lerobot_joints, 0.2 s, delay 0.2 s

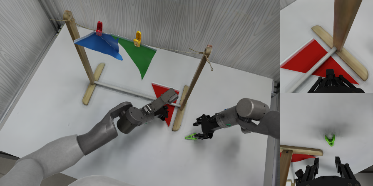R joints 91 36 -130 -82 -136 -1 -46, 393 -129 74, -15 39 -91, -95 -31 2, 38. L joints -15 23 45 -98 -31 47 9, 452 11 51, 58 -42 -70, -61 -79 -3, 0. Camera 134 23 897, 38 13 -92, 31 -95 0
{"right_j1.pos": 91.1, "right_j2.pos": 35.9, "right_j3.pos": -130.1, "right_j4.pos": -82.0, "right_j5.pos": -136.2, "right_j6.pos": -1.0, "right_j7.pos": -45.9, "right_grip.pos": 52, "left_j1.pos": -14.8, "left_j2.pos": 22.6, "left_j3.pos": 45.0, "left_j4.pos": -97.7, "left_j5.pos": -31.4, "left_j6.pos": 46.8, "left_j7.pos": 9.2, "left_grip.pos": 0}

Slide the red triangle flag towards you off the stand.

{"right_j1.pos": 89.7, "right_j2.pos": 35.5, "right_j3.pos": -131.0, "right_j4.pos": -80.0, "right_j5.pos": -138.6, "right_j6.pos": 2.8, "right_j7.pos": -46.2, "right_grip.pos": 53, "left_j1.pos": -14.9, "left_j2.pos": 20.5, "left_j3.pos": 44.7, "left_j4.pos": -95.7, "left_j5.pos": -31.6, "left_j6.pos": 46.9, "left_j7.pos": 10.6, "left_grip.pos": 0}
